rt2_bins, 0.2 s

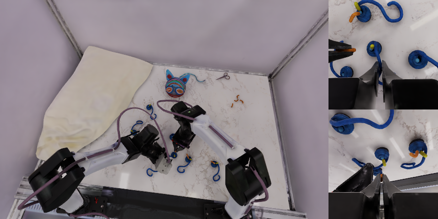R 249 -83 75, -11 8 -99, -52 -85 -1, 4. L 223 -38 37, -14 -76 -64, -81 46 -38, 5. Camera 54 -30 864, 44 2 -90, 6 -100 1

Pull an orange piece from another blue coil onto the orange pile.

0 145 113 133 128 124 126 255 128 128 128 128 128 127 255
